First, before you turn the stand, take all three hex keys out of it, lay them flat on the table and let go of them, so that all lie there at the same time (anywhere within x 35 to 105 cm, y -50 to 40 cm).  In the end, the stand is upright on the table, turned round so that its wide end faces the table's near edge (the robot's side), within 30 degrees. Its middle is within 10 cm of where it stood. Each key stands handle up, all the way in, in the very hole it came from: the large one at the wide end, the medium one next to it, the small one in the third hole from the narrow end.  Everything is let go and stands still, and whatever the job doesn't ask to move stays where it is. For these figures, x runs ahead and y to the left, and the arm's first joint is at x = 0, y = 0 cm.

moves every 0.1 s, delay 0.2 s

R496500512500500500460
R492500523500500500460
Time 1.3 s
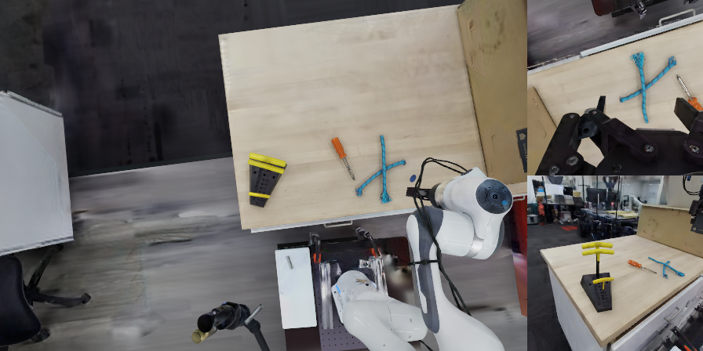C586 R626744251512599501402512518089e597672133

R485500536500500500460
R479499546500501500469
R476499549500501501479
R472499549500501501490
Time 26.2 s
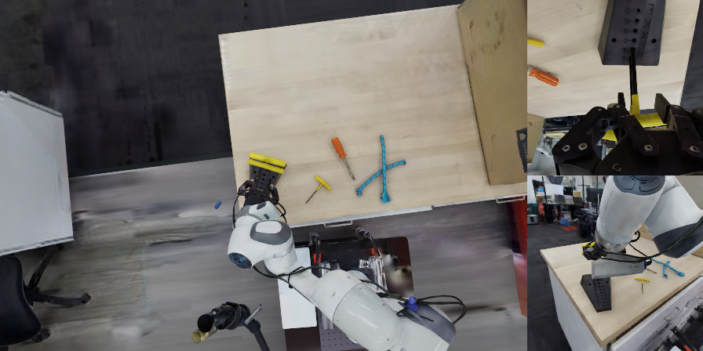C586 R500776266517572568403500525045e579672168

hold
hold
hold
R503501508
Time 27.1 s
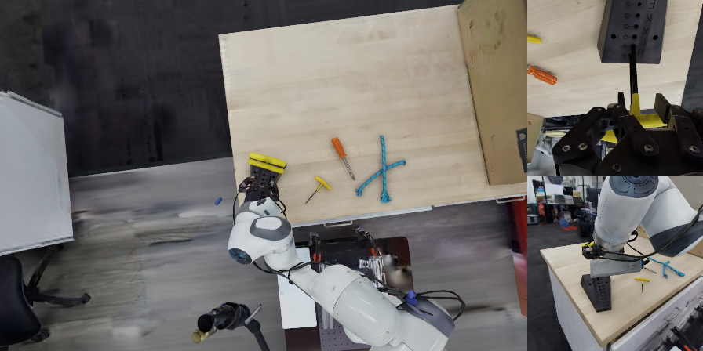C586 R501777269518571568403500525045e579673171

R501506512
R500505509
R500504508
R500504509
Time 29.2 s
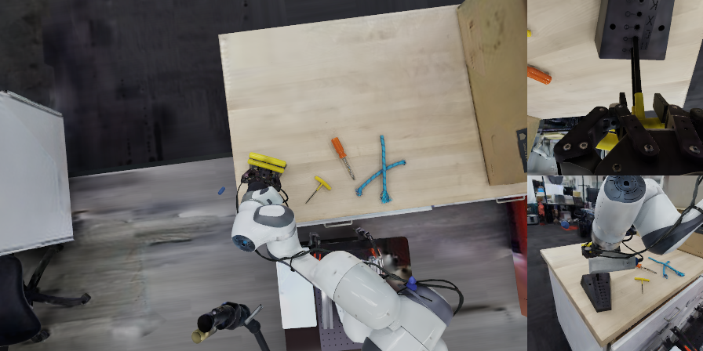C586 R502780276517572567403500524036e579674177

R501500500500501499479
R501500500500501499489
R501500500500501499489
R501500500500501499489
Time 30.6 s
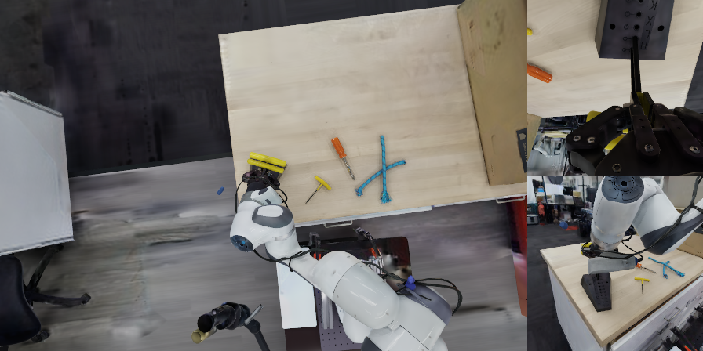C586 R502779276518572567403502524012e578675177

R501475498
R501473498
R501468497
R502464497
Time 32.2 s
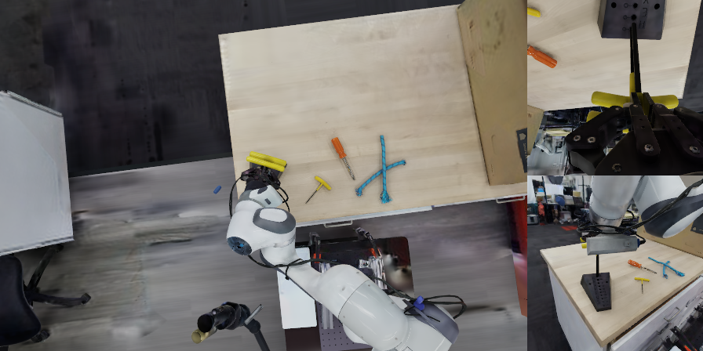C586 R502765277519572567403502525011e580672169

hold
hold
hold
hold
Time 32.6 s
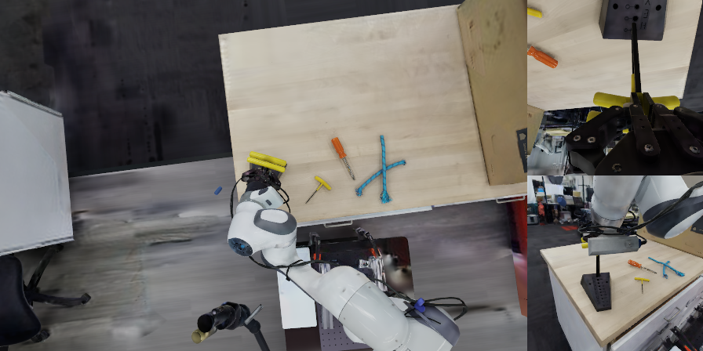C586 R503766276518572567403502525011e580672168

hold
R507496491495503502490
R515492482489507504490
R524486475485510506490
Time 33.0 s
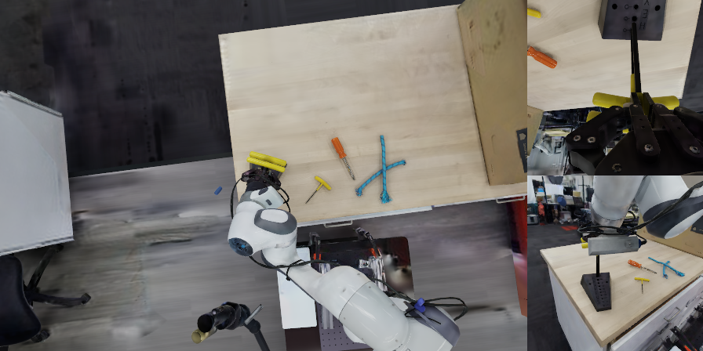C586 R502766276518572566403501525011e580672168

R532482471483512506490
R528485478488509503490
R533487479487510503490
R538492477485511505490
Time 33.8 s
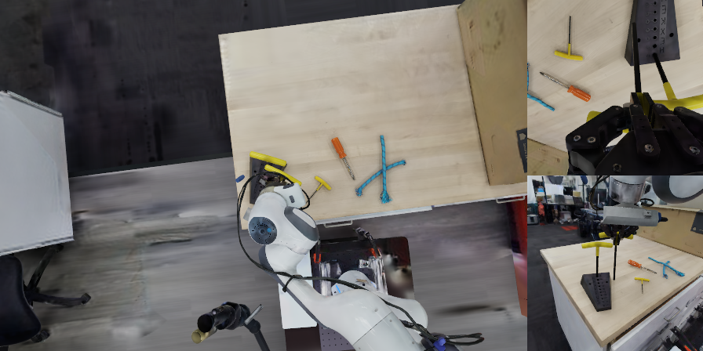C586 R516760264517591538410498543011e584670154

R535504495486509506490
R538508498484511507490
R530508498486508505490
R531511505485509507490
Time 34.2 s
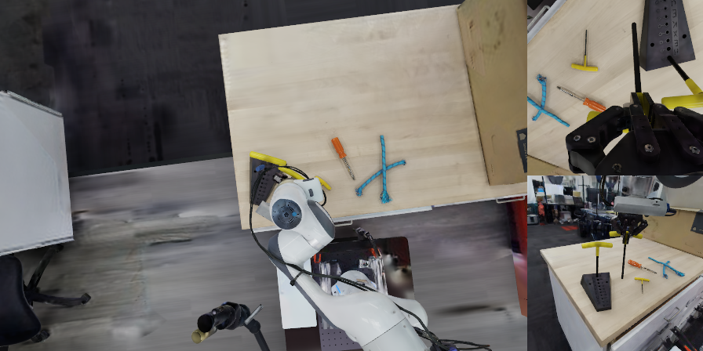C586 R527760263513596525415498552011e586670151

R531515509483510509490
R522514507486508507490
R522517515485509509490
R520520519483510511490
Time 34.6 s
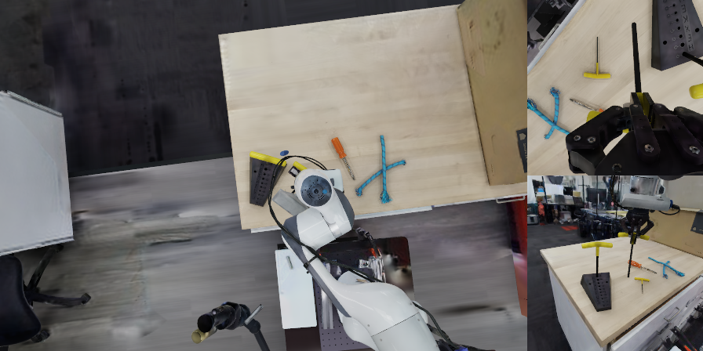C586 R537762265506599512421497561011e588670153

R513515516485508509490
R514518522484509510490
R513521526483510512490
R508517520485507510490
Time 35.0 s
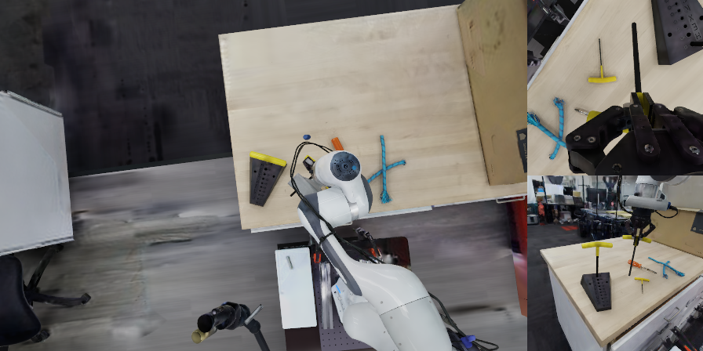C586 R545767270496600501428496569011e589670160

R510521525484508512490
R509523528483509513490
R505519523486507511490
R506522527485508512490
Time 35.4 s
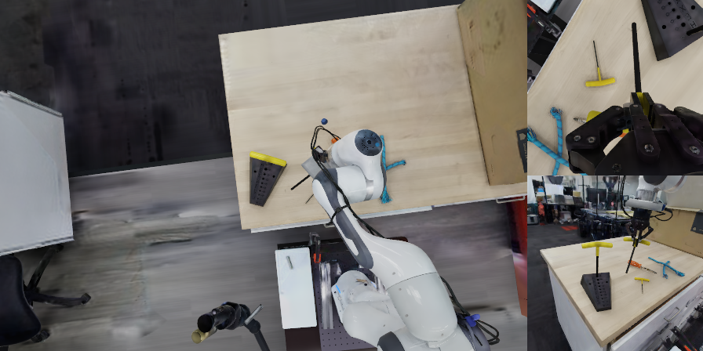C586 R550771276483598491435496576011e591671170

R505525530484509514490
R502520523487507511490
R503524528486508513490
R502526530485509516490
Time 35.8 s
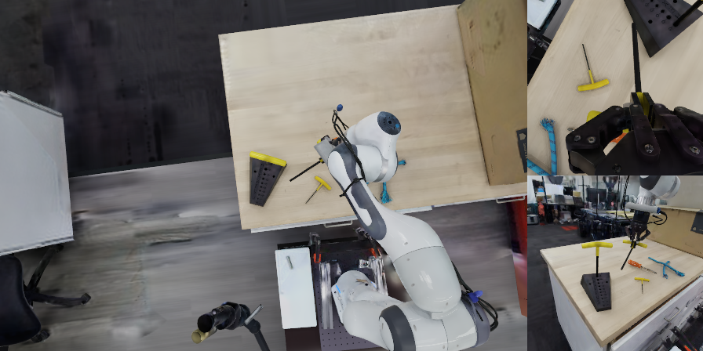C586 R553776284469594484444496583011e593674182

R500521524487506513490
R501525528487507514490
R499528531487508516490
R496523524488506513490
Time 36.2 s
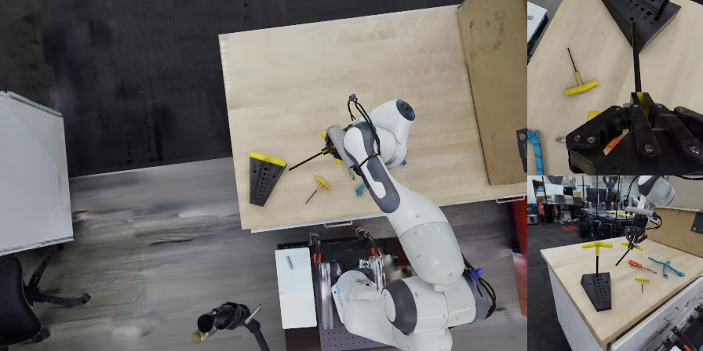C586 R556782292454587480453495588011e596679193

R496527527489505512490
R494530530490505512490
R492528529490504511490
R490532530491502508490
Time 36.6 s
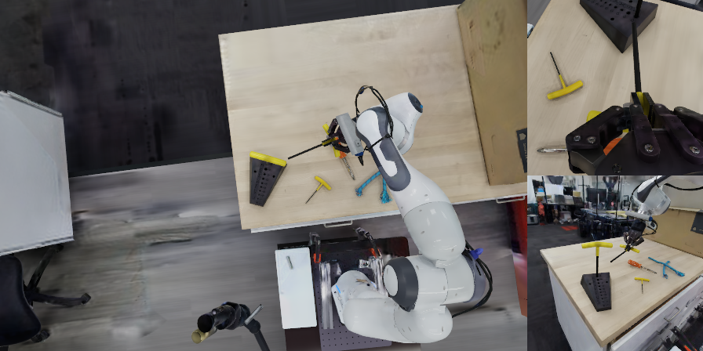C586 R556787300441579480462495592011e600686204

R488535532493499505490
R486537535494498503490
R485532527494498502490
R481534526493498501490
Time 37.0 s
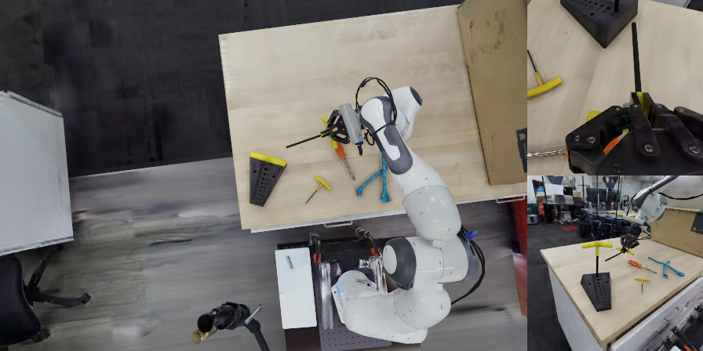C586 R556794310435574481467495594011e602695213

R478534524493498500490
R476534523493498499490
R478531518492498499490
R480530513492498498490
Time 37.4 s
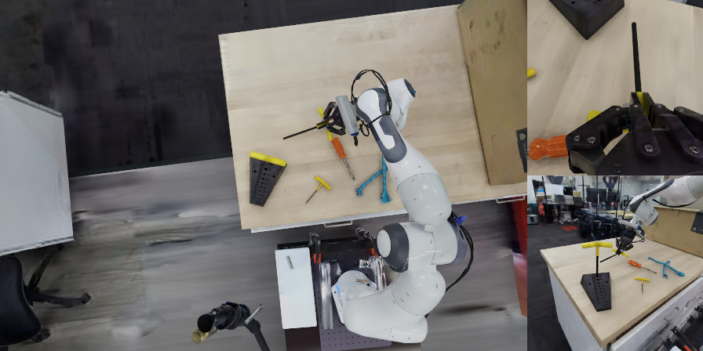C586 R553801319433572481466493594011e602705221

R483528509492498497490
R485526506492498497490
R487524503492498496490
R489523500492498496490
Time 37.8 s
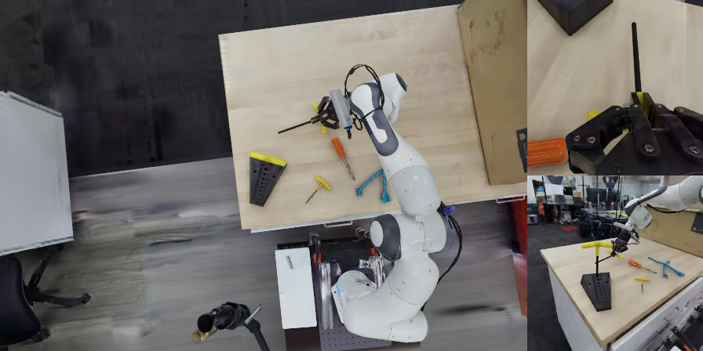C586 R548805326432571481466492594011e601713226

R491524496492498496490
R493525493492498496490
R495526491492498495490
R495526490492498495490
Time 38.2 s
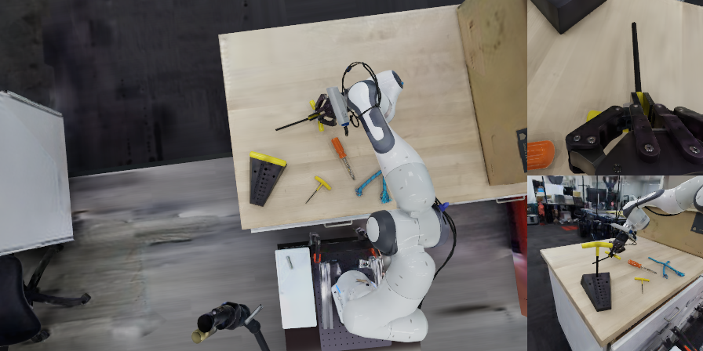C586 R546807328431570481466492594012e600717228

R495523490493498495490
R495521490493498495490
R495519490493498495490
R495518491493498495490
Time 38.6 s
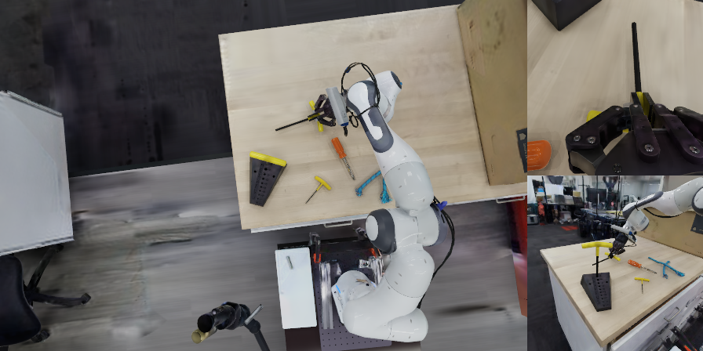C586 R546809328431570481466493594012e600719229

R495518490493498495490
R495518490493498495490
R495516492494499496490
R497511495496499497490
R500505498497500498490
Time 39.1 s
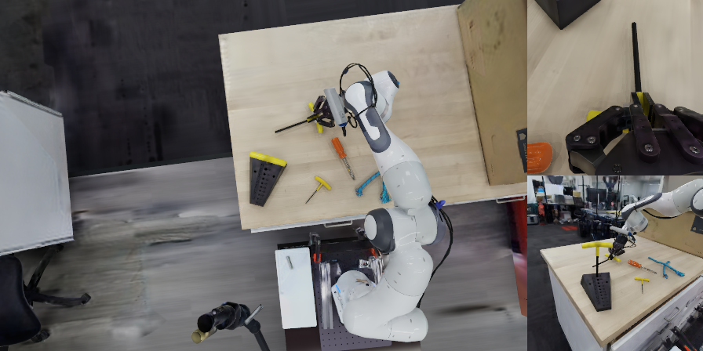C586 R545812327433571478465496594012e599720230

R502500499
R503498500
R502498500
hold
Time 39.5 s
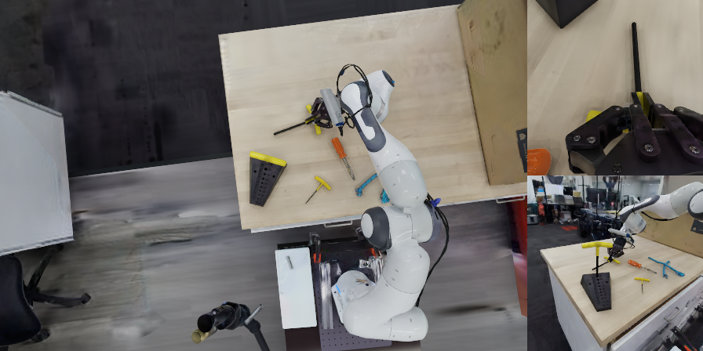C586 R545814326435572475465500594012e598723231

hold
hold
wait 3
R500500499500500500533
R500500499500500500533
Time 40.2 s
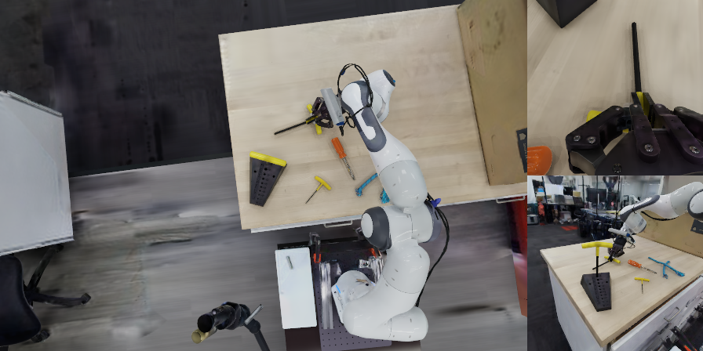C586 R545814326435572475465500594012e598723231

R500500499500500500531
R500500499500500500522
R500500499500500500512
hold
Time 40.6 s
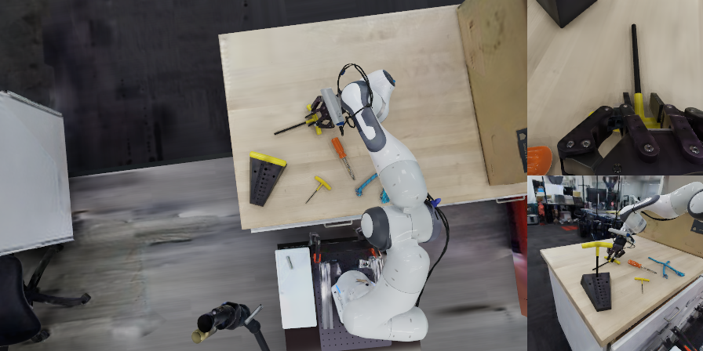C586 R545814326435572475465500594037e598723231

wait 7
R502489497501499499500
R503477496501498498500
R512465486504494492500
R521458476506490486500
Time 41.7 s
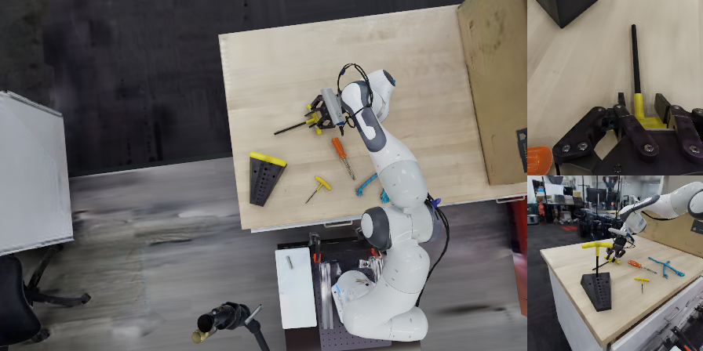C586 R545813326435572475465500594045e598722230

R525455464508488481500
R525454456510486479500
R520456449511485479500
R517460446513484480500
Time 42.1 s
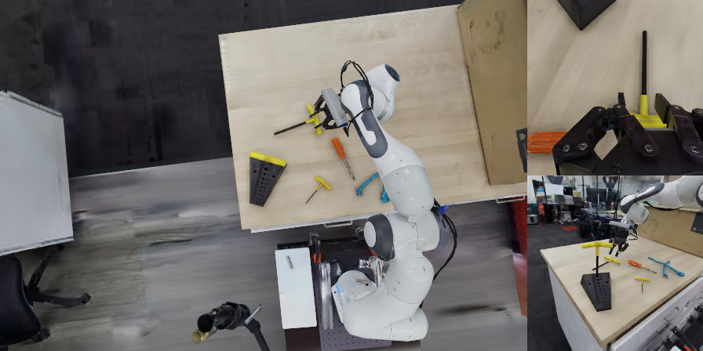C586 R550801322447580474457500590045e596710224

R511465443514484480500
R508469441515484481500
R502474443515484483500
R499477446515485485500
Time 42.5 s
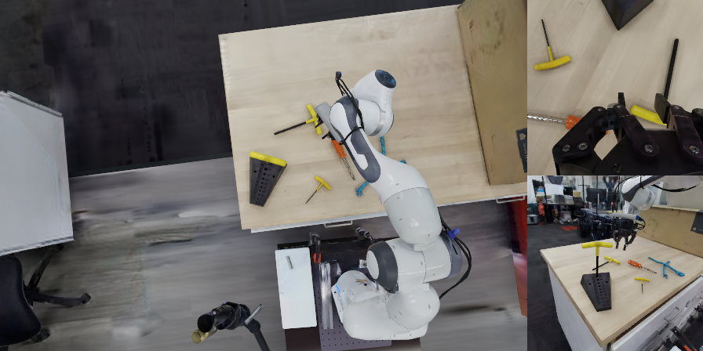C586 R553788308468592477444502583045e592692210

R499482456514487488500
R495484459514488488500
R492485461514488488500
R489487466513490489500
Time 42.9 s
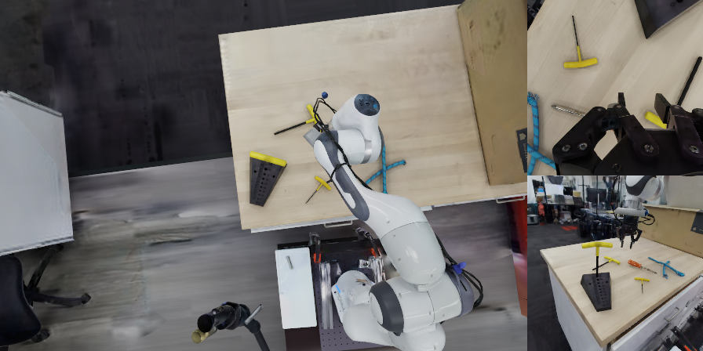C586 R552780293486598485433502575045e589679191

R483487466514490490500
R480486467515490490500
R481487471514490491500
R477488471515490491500
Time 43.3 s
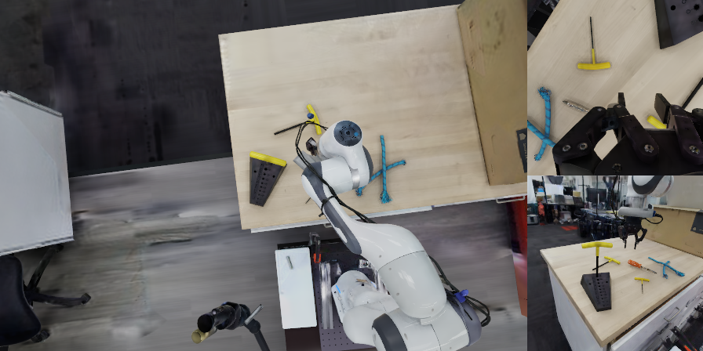C586 R548776282498600495426502567045e588673177

R473488472516489491500
R474489476515490492500
R469490477516490492500
R465490479517489492500
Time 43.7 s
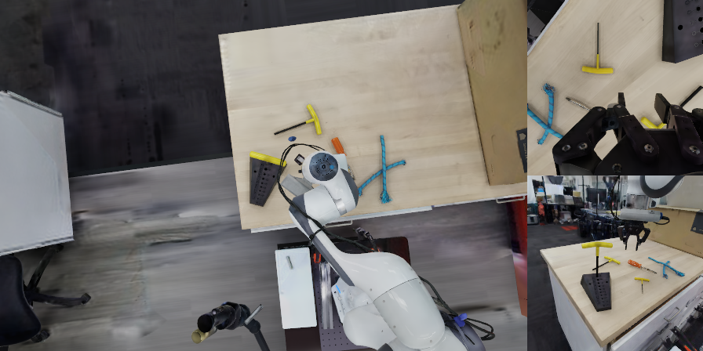C586 R541773272508599508419502559045e588670165

R467492483515490493500
R461493486516489493500
R457494491516489494500
R458495494515489495500
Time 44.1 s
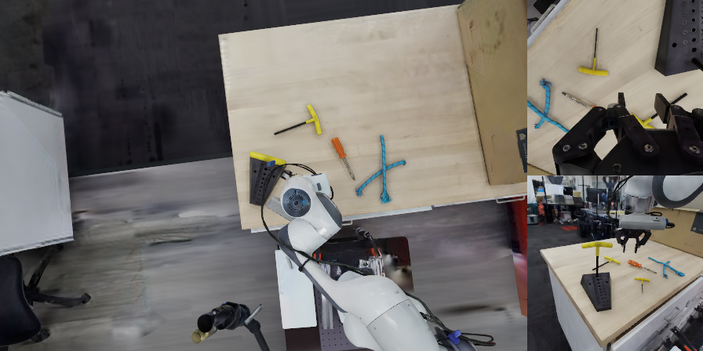C586 R532772264516596523414502551045e588670157

R454498501515489495500
R451499508516488495500
R453501512514489497500
R454504518513490498500
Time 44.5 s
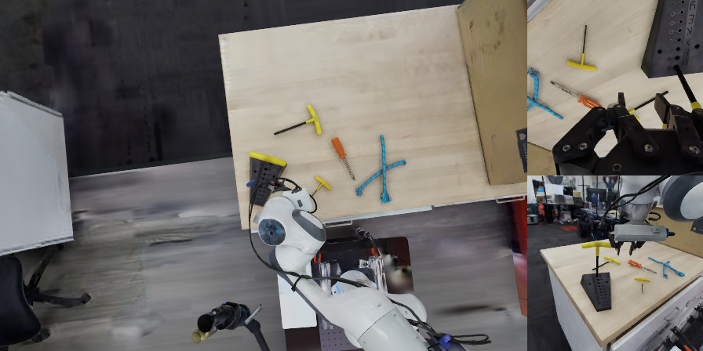C586 R522770261520590539409502542045e587670154

R457504523511491499500
R459503526509492499500
R461503525507492500500
R464502522506494501500
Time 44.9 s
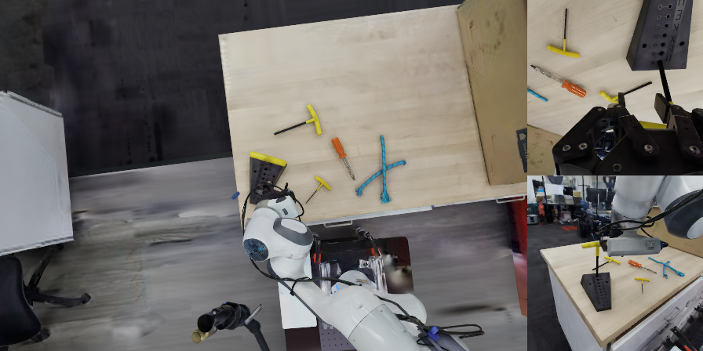C586 R514771263521582554406502534045e584670157

R468502520505494501500
R471501518504495501500
R473500516504495502500
R474500516503496502500
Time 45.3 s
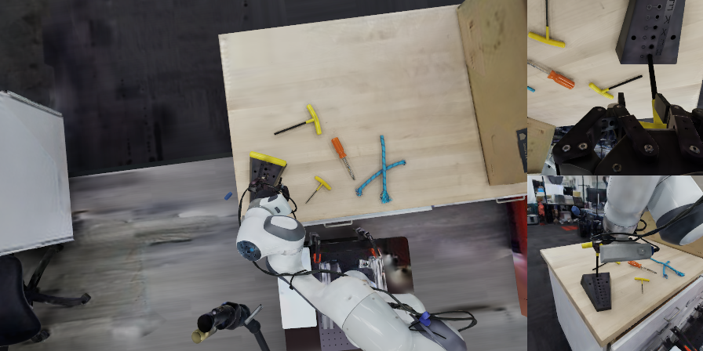C586 R509773267520577560405502530045e582671163

R474500515503496502500
R474500515503496502500
R476500513502496502500
R478499510501497502500
